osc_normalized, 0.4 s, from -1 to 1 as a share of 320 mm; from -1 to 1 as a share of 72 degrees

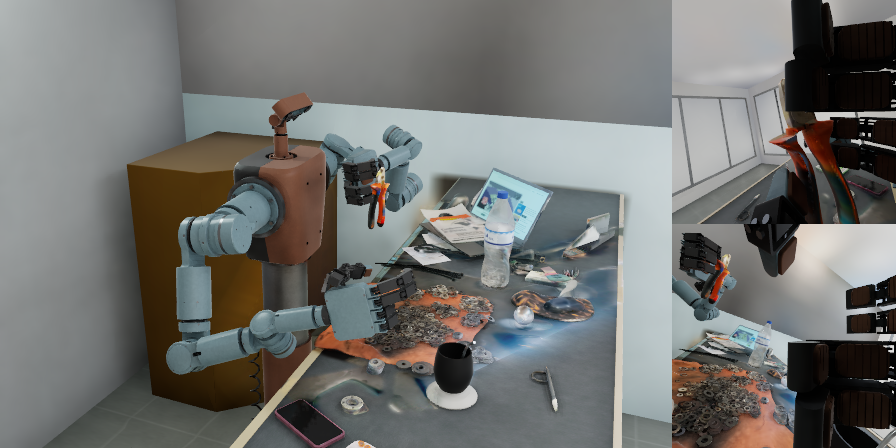R 430 -426 262, 4 100 4, -99 4 11, 70, tips -74 -65 114, -91 -146 119, -68 -159 116, -14 -82 62, 5 -92 52. L 312 -89 331, 86 -51 2, -50 -84 22, 39, tips -71 78 104, -78 129 113, -54 138 112, -12 83 61, 8 92 54. Base. Head -6 49. Camera 772 -1668 850, -32 88 -34, 94 34 0

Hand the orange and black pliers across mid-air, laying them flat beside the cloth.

[-0.078, 0.557, 0.079, 0.051, -0.056, 0.460, 0.01, 0.000, 0.000, 0.000, 0.000, 0.000, 0.000, 0.000, 0.000, 0.000, 0.000, 0.000, 0.000, 0.000, 0.000, 0.000, 0.000, 0.000, 0.000, 0.000, 0.000, 0.000, 0.84, 0.000, 0.000, 0.000, 0.000, 0.000, 0.000, 0.000, 0.000, 0.000, 0.000, 0.000, 0.000, 0.000, 0.000, 0.000, 0.000, 0.000, 0.001, 0.000, 0.000]
